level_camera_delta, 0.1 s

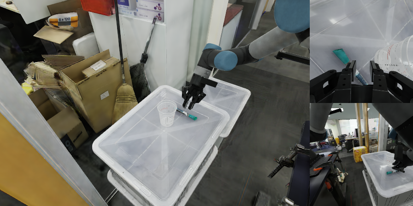R 136 639 632, -38 81 -45, -87 -48 -12, 26. Camera 713, -3 70 72, 100 5 0

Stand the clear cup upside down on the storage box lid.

R480501508450536499540
